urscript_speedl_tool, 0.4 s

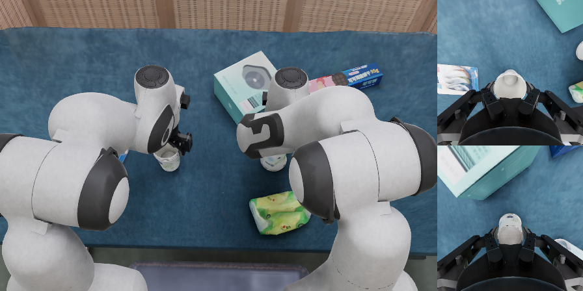R 152 1301 636, -1 100 -3, 100 1 -2, 58. L -134 1266 622, 1 100 -1, 96 -1 -30, 72. Camera 1365, 0 90 44, 100 0 0

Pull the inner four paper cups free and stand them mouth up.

speedl(in_tool([0.000, 0.000, 0.000, 0.00, 0.00, 0.00]), a=5) # right
rq_move(81) # right
speedl(in_tool([0.000, 0.000, -0.001, 0.00, 0.00, 0.00]), a=5) # left
rq_move(39) # left
